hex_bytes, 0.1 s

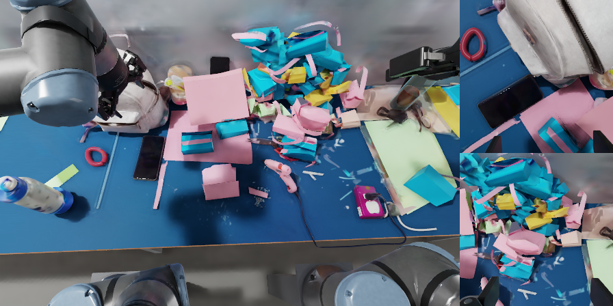R 333 317 316, -2 87 49, 100 0 4, 88. L -230 473 372, -2 98 21, 50 -18 85, 88. Camera 743, 2 90 44, 100 -3 0

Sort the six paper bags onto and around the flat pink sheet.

80080080080080080000377F83A8FE84D7E2722000
